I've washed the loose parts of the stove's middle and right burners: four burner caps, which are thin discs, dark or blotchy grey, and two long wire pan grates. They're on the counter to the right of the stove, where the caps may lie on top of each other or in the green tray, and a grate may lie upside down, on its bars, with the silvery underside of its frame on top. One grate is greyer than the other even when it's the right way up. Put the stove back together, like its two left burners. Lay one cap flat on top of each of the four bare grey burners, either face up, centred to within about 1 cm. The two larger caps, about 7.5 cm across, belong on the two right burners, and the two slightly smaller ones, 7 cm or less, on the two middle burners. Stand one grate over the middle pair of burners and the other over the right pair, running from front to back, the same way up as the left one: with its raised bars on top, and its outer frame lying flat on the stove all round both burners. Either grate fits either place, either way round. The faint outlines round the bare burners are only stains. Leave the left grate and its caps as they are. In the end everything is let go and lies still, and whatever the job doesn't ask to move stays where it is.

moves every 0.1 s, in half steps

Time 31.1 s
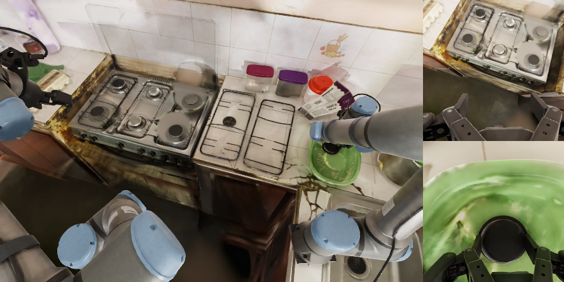C557 R635739395503600507591500459064 L376635370497588547600501505087

hold
R500478500
R500456500
R499438502
R498438504
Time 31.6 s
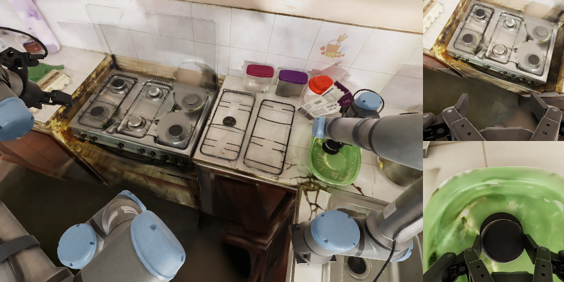C557 R635732394503600507591500459064 L376635370497588547600501505087

R475436510500496500490
R454432515500492500490
R428430522500486500490
R420428524502484501490
